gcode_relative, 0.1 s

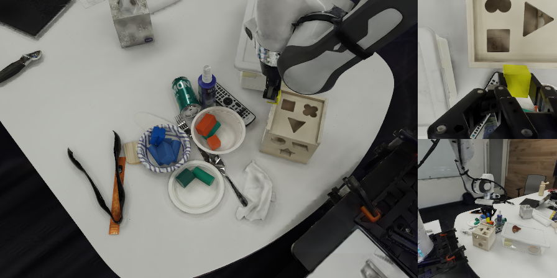R 489 60 197, -6 -14 -99, -53 84 -8, 30. Camera 219 508 918, 34 -30 -89, -65 -76 0

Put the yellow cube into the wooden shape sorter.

G91 G1 X-4.6 Y-8.2 Z-1.4 A-0.2 B0.4 C0.4 S0.0
